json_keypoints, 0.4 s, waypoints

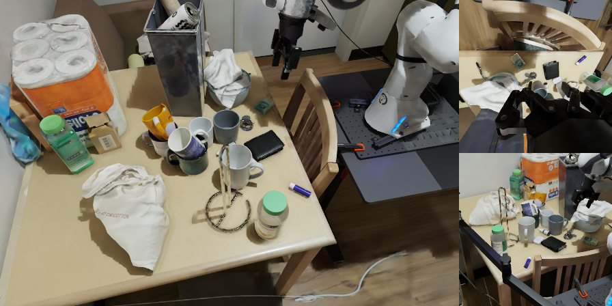R 410 -63 228, 16 17 -97, -4 99 16, 77. Camera 692 619 802, -11 -58 -81, -98 19 -1
{"arm": {"points": [391.1, -82.7, 345.0, 412.5, -110.4, 220.4, 408.3, -15.1, 236.0]}}

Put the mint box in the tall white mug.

{"arm": {"points": [375.0, -158.1, 231.4, 411.6, -180.6, 112.0, 372.3, -108.2, 114.8]}}
